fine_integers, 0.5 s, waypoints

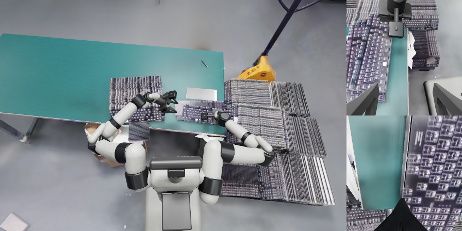R 432 -297 84, 18 -2 -98, 98 -8 18, 0. L 422 -21 289, -10 -80 -59, -99 12 0, 58. Camera -192 25 1299, 48 -3 -87, -3 -100 1
43229,-29724,8356,22015,20361,1758,0,42172,-2117,28945,15425,-17429,7792,5835

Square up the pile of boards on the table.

42216,-31713,2709,22692,19776,1695,44,42168,-2118,28935,15425,-17427,7791,5873
